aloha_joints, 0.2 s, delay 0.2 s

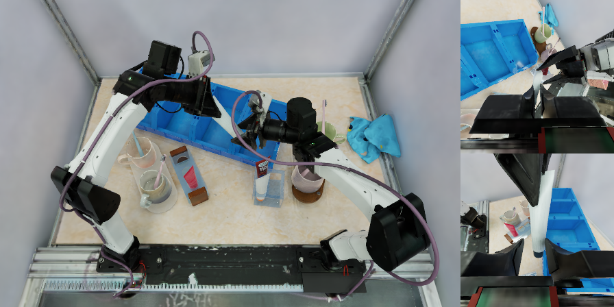R joints 27 76 55 6 -42 -10, 305 -27 260, 32 93 -19, 94 -33 -2, 49. L joints -26 99 112 -57 35 -8, 332 29 319, 27 -77 -58, -63 -59 50, 9. Camera -159 -26 964, 49 2 -87, 0 -100 -3
[-0.449, 1.733, 1.951, -0.989, 0.612, -0.145, 0.10, 0.477, 1.330, 0.963, 0.107, -0.738, -0.170, 0.58]

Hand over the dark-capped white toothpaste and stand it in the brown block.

[-0.448, 1.733, 1.951, -0.993, 0.620, -0.145, 0.00, 0.319, 1.158, 0.949, -0.099, -0.822, -0.214, 0.57]
